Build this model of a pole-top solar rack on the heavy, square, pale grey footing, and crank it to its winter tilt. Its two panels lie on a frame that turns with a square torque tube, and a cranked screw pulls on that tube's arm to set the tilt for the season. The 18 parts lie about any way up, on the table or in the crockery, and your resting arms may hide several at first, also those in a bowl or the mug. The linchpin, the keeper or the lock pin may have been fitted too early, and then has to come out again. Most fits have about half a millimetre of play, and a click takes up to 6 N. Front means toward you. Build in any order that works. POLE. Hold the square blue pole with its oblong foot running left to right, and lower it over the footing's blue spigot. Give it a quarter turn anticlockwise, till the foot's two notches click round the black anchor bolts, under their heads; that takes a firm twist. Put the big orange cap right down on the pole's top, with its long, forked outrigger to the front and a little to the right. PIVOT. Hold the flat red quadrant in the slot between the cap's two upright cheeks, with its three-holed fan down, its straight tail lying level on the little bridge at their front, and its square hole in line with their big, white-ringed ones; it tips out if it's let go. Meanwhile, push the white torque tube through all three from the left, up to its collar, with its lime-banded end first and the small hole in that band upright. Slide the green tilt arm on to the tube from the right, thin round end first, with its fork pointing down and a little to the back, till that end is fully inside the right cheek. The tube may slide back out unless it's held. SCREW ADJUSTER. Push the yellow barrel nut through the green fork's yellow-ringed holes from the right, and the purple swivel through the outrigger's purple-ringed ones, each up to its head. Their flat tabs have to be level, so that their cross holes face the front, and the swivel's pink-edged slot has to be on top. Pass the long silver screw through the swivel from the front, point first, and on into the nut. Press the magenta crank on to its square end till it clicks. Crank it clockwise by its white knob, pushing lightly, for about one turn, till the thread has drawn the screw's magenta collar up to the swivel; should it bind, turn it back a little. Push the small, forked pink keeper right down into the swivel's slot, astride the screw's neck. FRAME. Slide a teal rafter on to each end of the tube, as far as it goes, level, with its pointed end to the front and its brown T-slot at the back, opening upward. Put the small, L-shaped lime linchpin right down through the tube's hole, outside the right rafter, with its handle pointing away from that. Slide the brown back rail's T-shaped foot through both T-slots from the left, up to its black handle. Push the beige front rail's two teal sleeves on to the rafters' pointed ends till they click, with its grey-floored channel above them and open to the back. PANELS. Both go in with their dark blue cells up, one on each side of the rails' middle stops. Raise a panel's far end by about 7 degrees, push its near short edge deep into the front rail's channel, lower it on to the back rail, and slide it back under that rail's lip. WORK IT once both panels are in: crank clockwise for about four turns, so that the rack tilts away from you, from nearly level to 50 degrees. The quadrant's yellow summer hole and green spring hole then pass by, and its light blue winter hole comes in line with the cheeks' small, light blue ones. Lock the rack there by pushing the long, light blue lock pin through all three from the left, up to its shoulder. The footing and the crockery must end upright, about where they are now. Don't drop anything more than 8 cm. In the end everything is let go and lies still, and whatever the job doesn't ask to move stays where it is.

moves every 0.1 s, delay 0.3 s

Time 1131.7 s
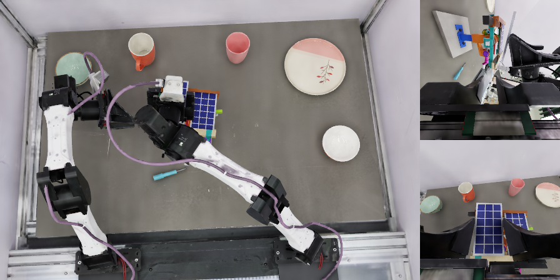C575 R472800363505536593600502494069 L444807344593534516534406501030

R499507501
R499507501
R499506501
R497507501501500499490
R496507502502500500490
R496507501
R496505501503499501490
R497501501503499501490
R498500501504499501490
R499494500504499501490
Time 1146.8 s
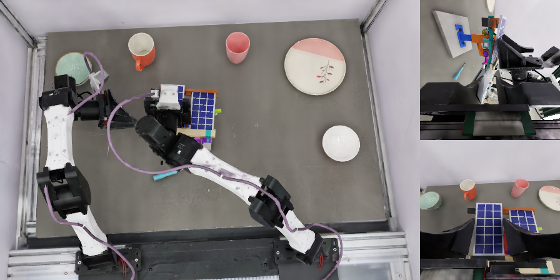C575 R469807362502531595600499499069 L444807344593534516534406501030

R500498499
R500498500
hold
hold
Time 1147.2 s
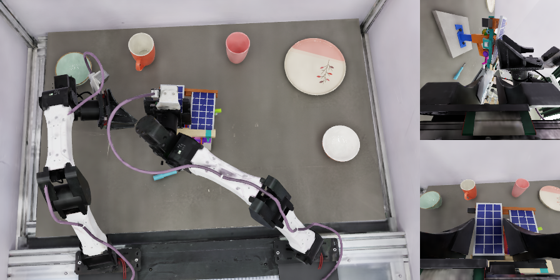C575 R469806362501531595600500499069 L444807344593534516534406501030

hold
hold
hold
hold
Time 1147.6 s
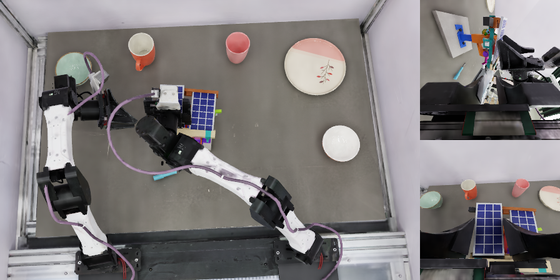C575 R469806362501531595600500499069 L444807344593534516534406501030

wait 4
R500500500
R500500499
R501500498500502500490
R501500497
R501500496501503501490
R501499495501503501490
R502499495502504501490
R503499495502504501490
R504499496502505501490
R504500496501505502490
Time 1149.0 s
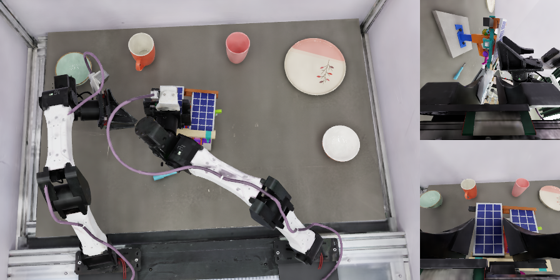C575 R469806361501531595600499499069 L444807344593534516534406501030

R504500497501504501490
R504500498501503501490
R503499499501503501490
R503499499501503501490
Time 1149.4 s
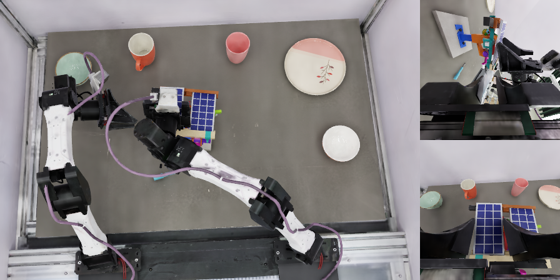C575 R469806360502531595600500498069 L444807344593534516534406501030

R503499499
R502499499
hold
hold
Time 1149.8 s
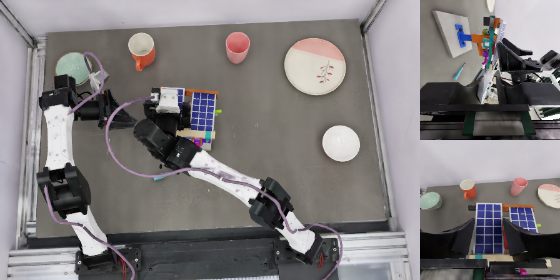C575 R469806360504530595600500496069 L444807344593534516534406501030

hold
hold
hold
hold
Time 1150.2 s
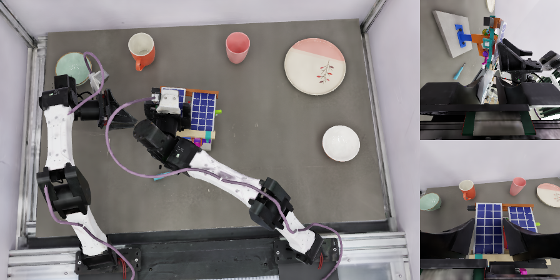C575 R470806359505530595600500495069 L444807344593534516534406501030

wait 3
R499500499
hold
R499500497499499501490
R500500496
R500501496498499501490
R499501496497499501490
R499503497496499501490
R498504498496499501490
R496502499496499502490
R495502500496499502490
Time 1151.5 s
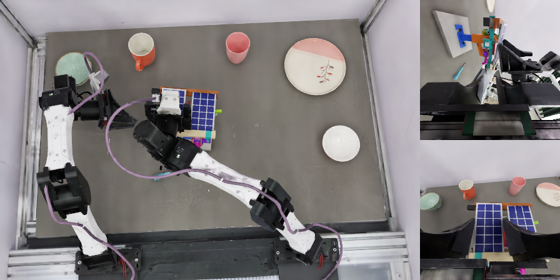C575 R471806358506531595600500494069 L444807344593534516534406501030

R495504501497499501490
R495507502497498501490
R495511502497498500490
R495510503
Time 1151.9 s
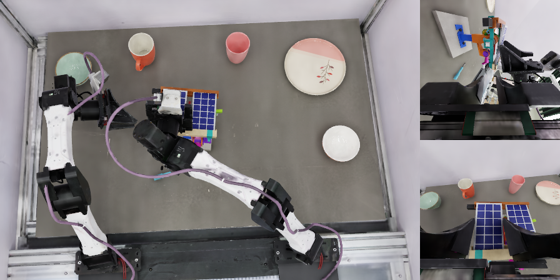C575 R471804358505533594600502494069 L444807344593534516534406501030

R496509503
R497507503
R499506503
R500503502
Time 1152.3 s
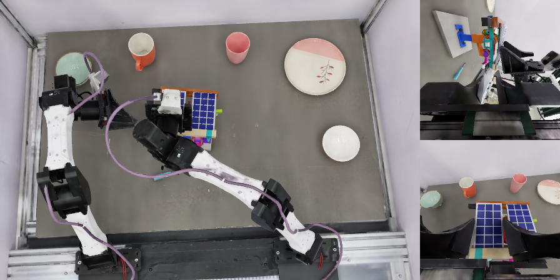C575 R470805357504535594600502496069 L444807344593534516534406501030

hold
hold
hold
hold
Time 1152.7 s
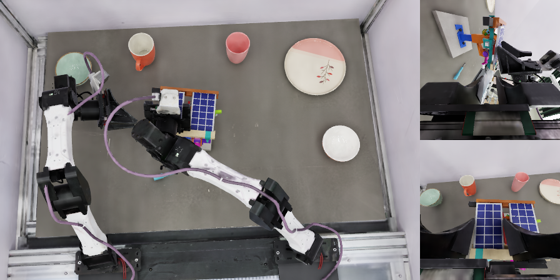C575 R469807357503536593600501496069 L444807344593534516534406501030

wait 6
R501500501500501500490
R502501502499502500490
R502501502
R503502501498502499490
R504503500497502499490
R504503500497501499490
R504504500496501499490
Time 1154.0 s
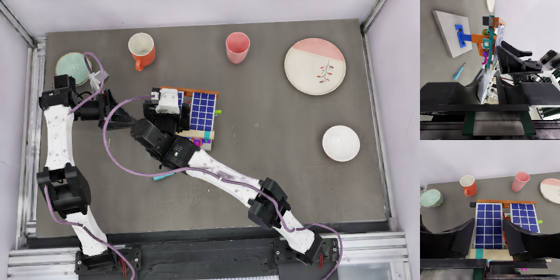C575 R469807358503536593600502496069 L444807344593534516534406501030

R504505500496500500490
R503505500496500500490
R503505499496500500490
R502505499496500499490
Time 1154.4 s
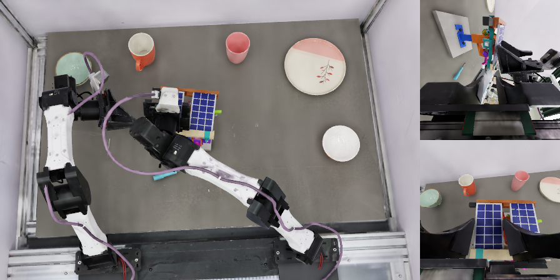C575 R469807358505538592600502494069 L444807344593534516534406501030

R502504499497499499490
R502505499497499498490
R502504499
R502503498
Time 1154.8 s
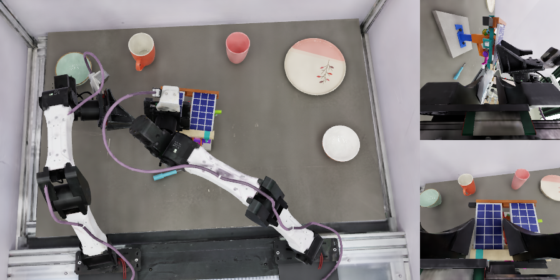C575 R469808358505540592600502494069 L444807344593534516534406501030

R502502499
R502502499
R502501499
R502502499
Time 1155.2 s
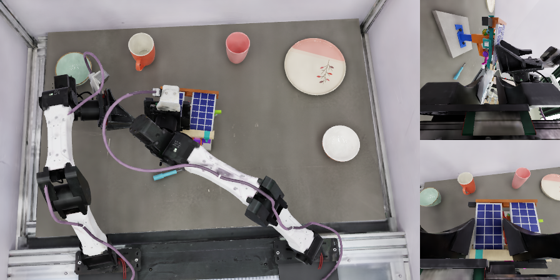C575 R469808358505541591600502494069 L444807344593534516534406501030

hold
hold
hold
hold
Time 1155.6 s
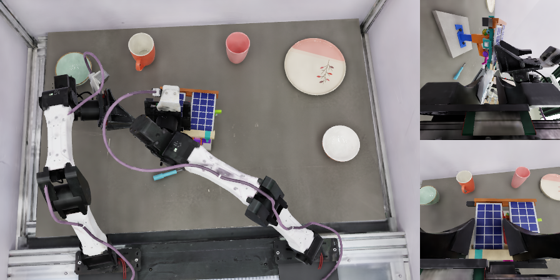C575 R470809358505542591600501494069 L444807344593534516534406501030

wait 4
R500500501
R500500502
R500500503
R500500504
R500500505
R500500506
R500500507
R500500509
R499500508500500500490
R499500508
R498500506
R498500503
R498500503
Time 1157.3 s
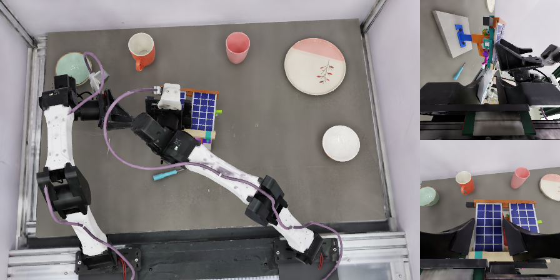C575 R470808360505542591600501494069 L444807344593534516534406501030

R499500502
R499500502
hold
hold
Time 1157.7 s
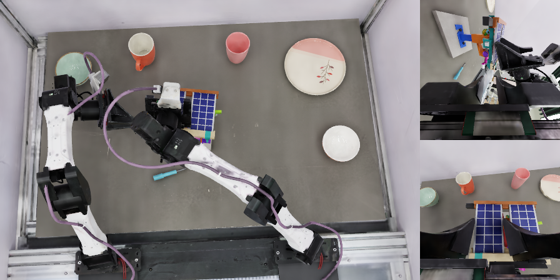C575 R470808360505542591600501494069 L444807344593534516534406501030

hold
hold
hold
hold
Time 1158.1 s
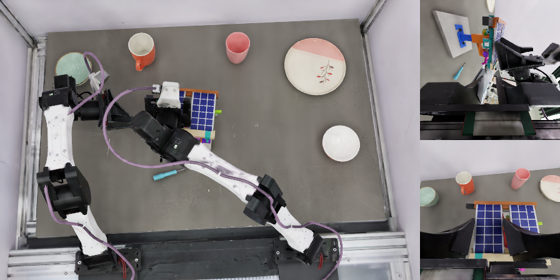C575 R470809360505542591600500494069 L444807344593534516534406501030

hold
R500500501500501500514
R500500501500501500509
R500500501500501500509
hold
R501499497
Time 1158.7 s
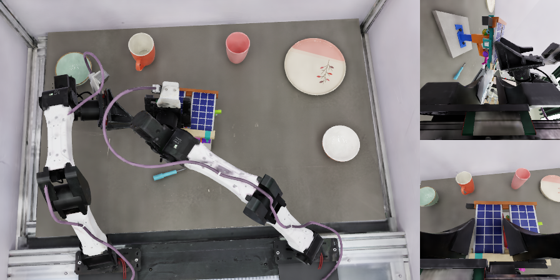C575 R469809361505542591600501494079 L444807344593534516534406501030

R500498497
R500498497
R500498498
R500498499
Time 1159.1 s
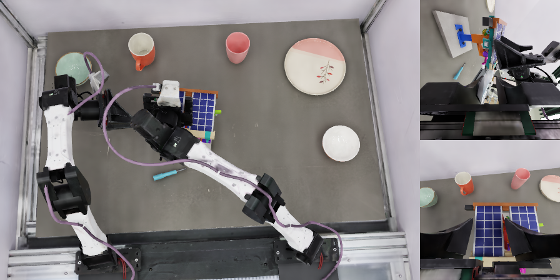C575 R470809361506542590600500494079 L444807344593534516534406501030

R500497500
R500497500
R500497500
hold
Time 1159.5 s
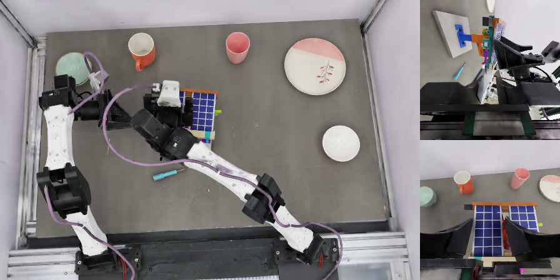C575 R470809361506543590600499493079 L444807344593534516534406501030

hold
hold
R504496496499500498500 L501507497507503504500
R507492491498501496500 L502513494514506508500
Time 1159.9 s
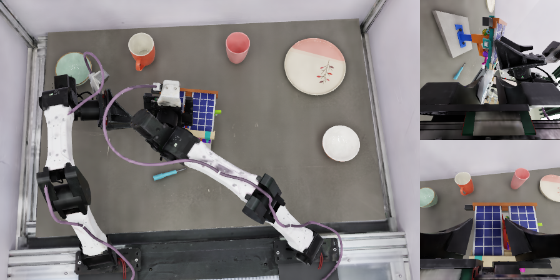C575 R470809361506542590600500493079 L444807344593534516534406501030

R507484487498501498500 L502516490517507510500
R506479484 L502515487519507511500
R507483480499500499492 L503511487520508511500
R508486477499499499492 L503510487520508511500
R510487474498499499486 L501512488520508511500
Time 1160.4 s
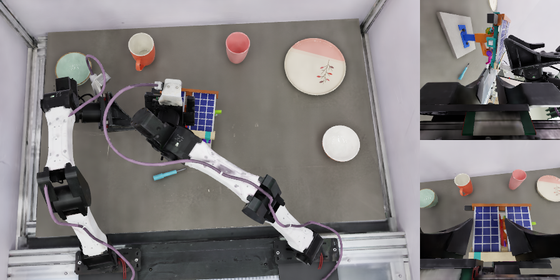C575 R472804360507543590600500492079 L444811342592537516538408494030

R514481471498499501491 L501515488518508511500
R515477469498499503487 L500515488518508511506
R515480467498499502492 L500515489518508511506
R513485466497499502487 L500515488518508511506
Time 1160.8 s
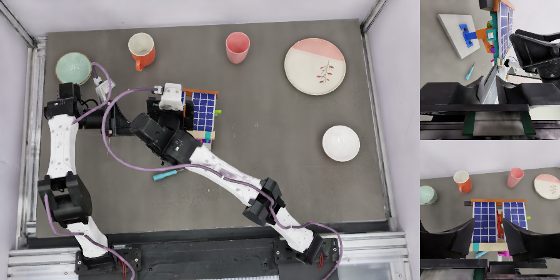C575 R473802354507545589600499492063 L446814337589542515545414476030

R510492465496499501491 L500515489519508511500
R510499464495499500486 L499515489519509511500
R511501464495499500491 L499516490519509511500
R512502464495499500494 L498516491518509511500
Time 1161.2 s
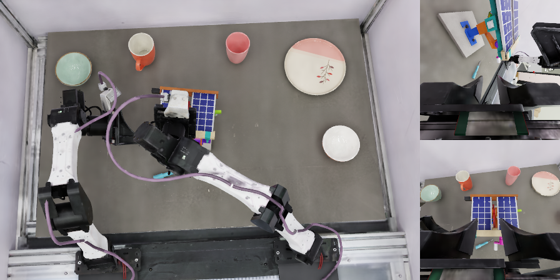C575 R476797346505546588600502493049 L446818333587547515549422462036

R511500465496499501500 L498517490518508511500
R511500465496499501500 L497516490518508511500
R511502466495499501500 L497517490518509511500
R511505466495500501500 L497516492518509511500
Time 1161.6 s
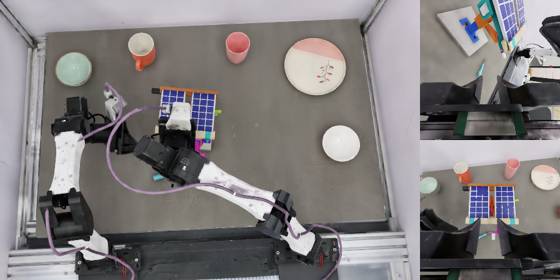C575 R478798338505550587600501493040 L447822329585551515551431449036

R512507466495500500500 L497517492517509511500
R512509466494500500500 L496518492517509511500
R513510466494499500500 L495518492517509511500
R513510467494499500500 L495517492518509511500
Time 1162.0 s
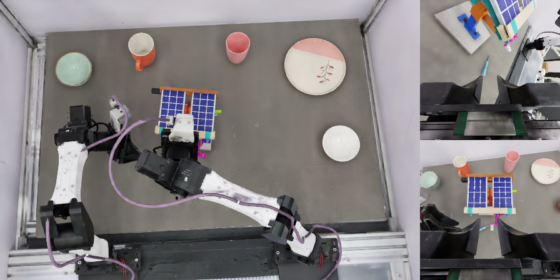C575 R479798330504552585600503493040 L447826325581556516552443436036

R514511467494499500500 L495518492517509511500
R512512467494499501500 L495518493517509511500
R512515468494500501500 L494517494517509511500
R511518470494500500500 L494518494517509511500
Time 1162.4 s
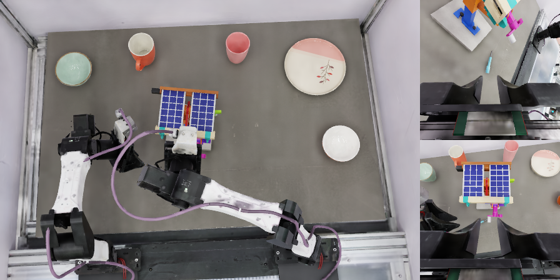C575 R482801321504555583600502493040 L446831320578560518550458425036

R510519472494500500500 L494518494517509511500
R507523475494499500500 L494518494517509511500
R505525477494498500500 L493518495517509511500
R501526485495498500500 L493518495517509512500
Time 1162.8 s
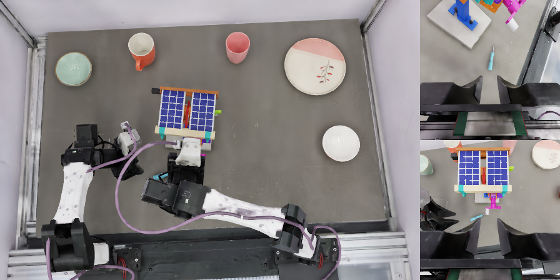C575 R483806314504558581600503493040 L446835316574564520546472416036

R496525492496498502500 L493518496517509512500
R492524500497498502500 L494518498517508512500
R491525505497498501500 L494518501517507511500
R493522508 L499519504513504509500
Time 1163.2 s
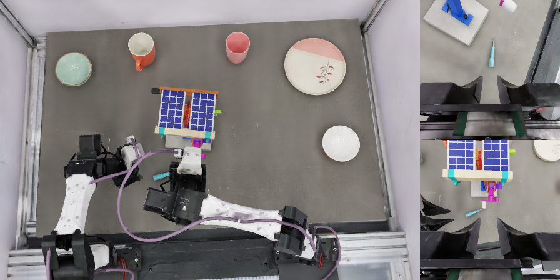C575 R485813310505560580600500493040 L445839313571567522541485410036

R496522507498498498500 L503518507510503507500
R500523507497498496500 L505517509508501505500
R501521503497497495500 L503512509506499503500
R503520502497497495500 L501511506503498503500
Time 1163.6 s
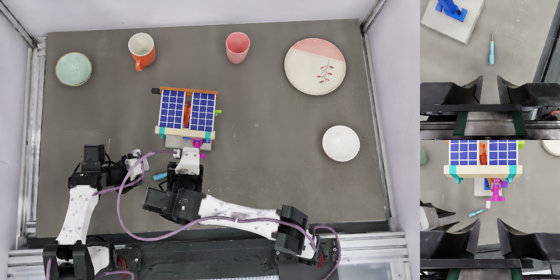C575 R481816311502561580600505493040 L445844311567569525536499407036

R505519501497498495500 L501509504501499502500
R506518501497498495500 L503509500499499502500
R507516501497498495500 L503511497497499502500
R507516500496498494500 L503513495496499502500
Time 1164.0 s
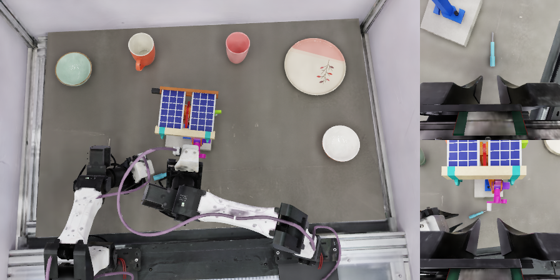C575 R481819313503560580600504493040 L447847312567569527533505406036

R508516500496498494500 L502514496496499502500
R507514499497498495500 L500513498496499502500
R506514498497498495500 L499511499497499502500
R505514497497498495500 L498509500498498502500
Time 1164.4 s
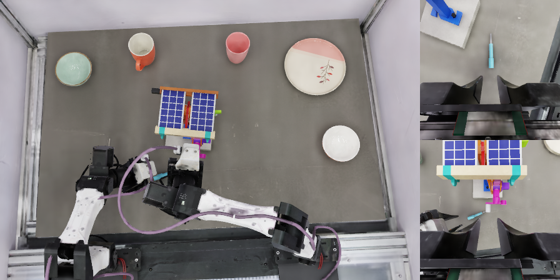C575 R482820314504561579600504493040 L449848311567570526532504405036

R505512497497498496500 L498507500
R504512497497498496500 L498507500
R504512497497498496500 L498507500
R504510497497498496500 L498506500
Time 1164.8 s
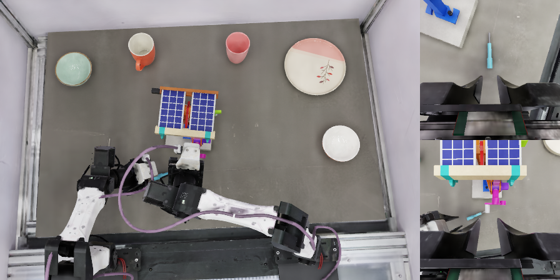C575 R482820315504561579600503493040 L449849310567570524532503405036

R503507498498499497500 L499504501
R501504499 L499503500
R501502500
R501502500
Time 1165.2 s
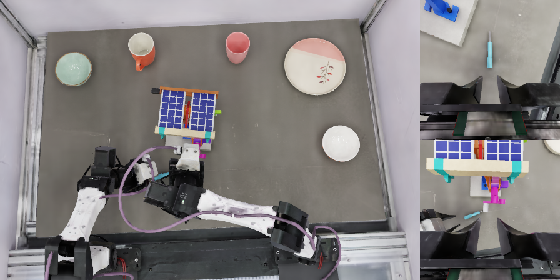C575 R483823314505562578600500494040 L449850310566571525533503406036

hold
hold
hold
hold
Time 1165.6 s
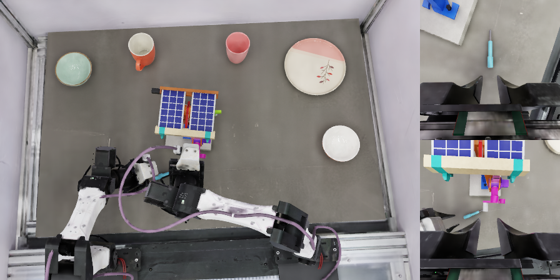C575 R483823314505563578600499494040 L448851311565571525533502406036

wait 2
L503491499497499502500
L506482498495498505500
L509482502497499505500
L509482509501499503500
L506487512504499501500
L503490510504499501500
L502492510504500500500
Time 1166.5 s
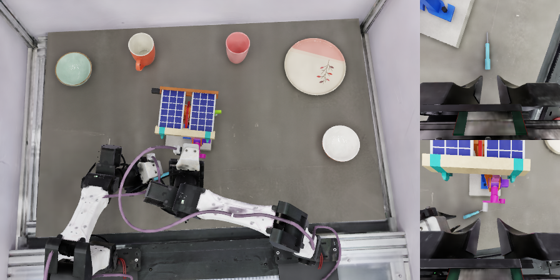C575 R483824314505563578600499494040 L451849310563574522532500405036

L501495509503500500500
L501498508
L501500506
L501501505
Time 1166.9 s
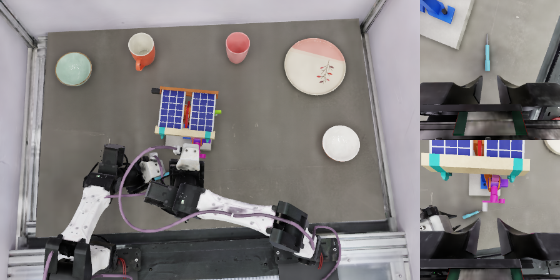C575 R483824314505563578600499494040 L452849310563575522532500405036

L500500504
L500500502
L500499503
L500500502
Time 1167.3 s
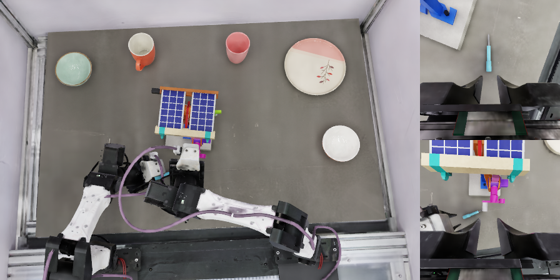C575 R483824314505563578600499494040 L452849311563574523532501405036

L500500502
hold
hold
hold
hold
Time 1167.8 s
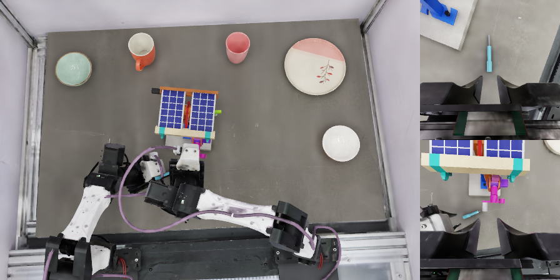C575 R483824314505563578600499494040 L452849311563574523532502405036

hold
L499504502
L498508504501500500500
L500511504
L501513503
L504510505
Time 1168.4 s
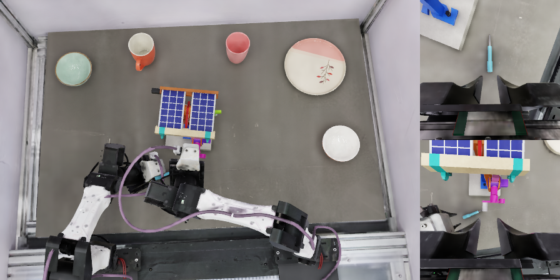C575 R483824314505563578600499494040 L452850312563574523533502405036

L505509506
L507507506
L507506506
L505504505
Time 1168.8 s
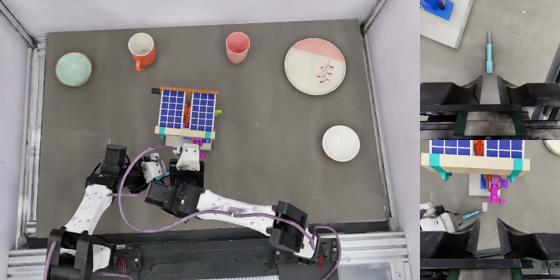C575 R483824314505563578600499494040 L452854312562575523532502405036

L505504504500499499500
L505504502
L505505501499500500500
L504504500
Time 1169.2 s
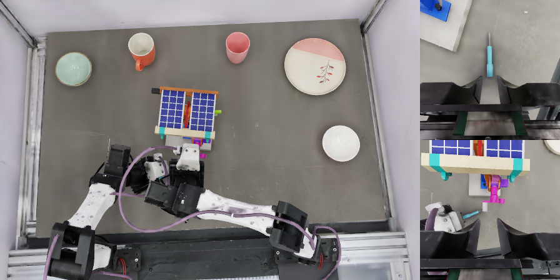C575 R483824314505563578600499494040 L454856312563574523532503405036

L502502501
L501500502
L500499502
hold
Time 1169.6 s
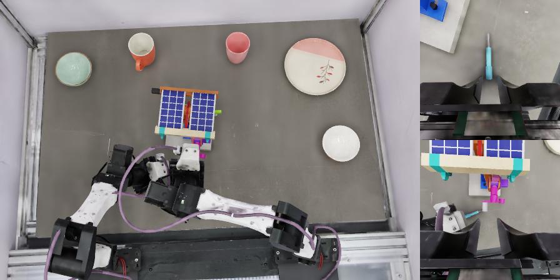C575 R483824314505563578600499494040 L455858312563575522532501405036

hold
L500499501500500500464
L500499501500500500463
L500499501500500500476
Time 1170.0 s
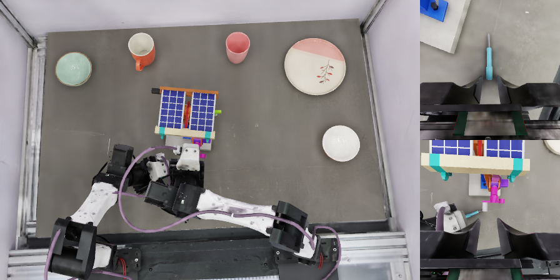C575 R483824314505563578600499494040 L455858313563575523532502405036

L500499501500500500487
L500499501500500500487
L501499501500500500487
hold
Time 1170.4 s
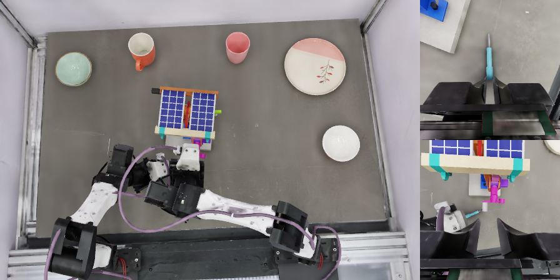C575 R483824314505563578600499494040 L455858313563575522532502405014

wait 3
L499488494498501500490
L498477488496501501490
L496468492503502499490
L496462500513503497490
L496470509519504495490
L497480515521506495490
L496492517519506495490
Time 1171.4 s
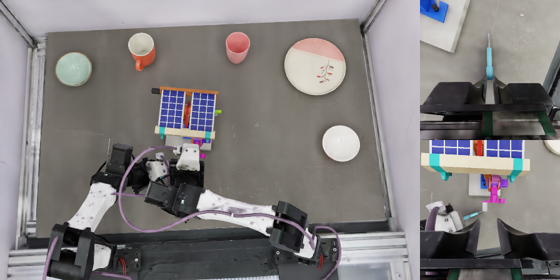C575 R483824314505563578600499494040 L455852311563574523532503405014

L497496518519506495490
L499493521520507495490
L500491523521507495490
L500490524521507495490
